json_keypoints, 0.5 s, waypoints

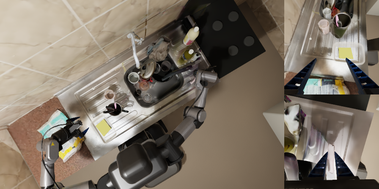R 249 -701 50, 3 -17 -98, -98 -21 0, 21. L 390 221 223, 10 -56 -82, -98 -18 0, 95. Camera 312 -216 1423, 3 -2 -100, -51 -86 0
{"right": {"points": [244.9, -680.2, 168.6, 268.9, -696.3, 50.3, 229.2, -704.8, 50.4]}, "left": {"points": [377.7, 288.2, 321.2, 333.2, 210.7, 222.7, 446.0, 230.9, 222.6]}}

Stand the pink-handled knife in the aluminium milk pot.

{"right": {"points": [245.4, -679.9, 196.0, 260.4, -698.0, 77.9, 240.9, -702.2, 77.7]}, "left": {"points": [377.5, 288.1, 321.0, 332.5, 210.6, 222.5, 446.3, 230.9, 222.3]}}
